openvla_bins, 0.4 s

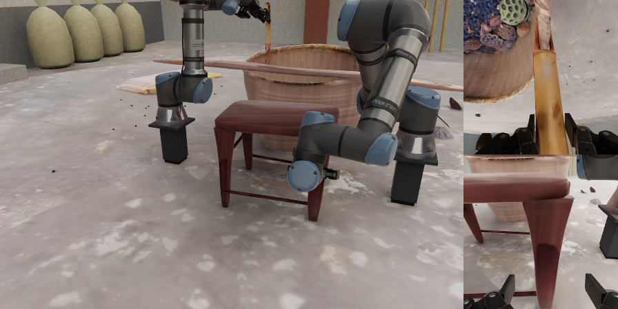R 263 51 1131, 31 0 95, 94 11 -31, 88. L 194 -756 2024, 63 40 67, -60 -31 74, 43. Camera 748, -3 -91 -40

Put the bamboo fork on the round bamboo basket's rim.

128 128 128 128 128 128 255 128 131 129 128 128 128 9
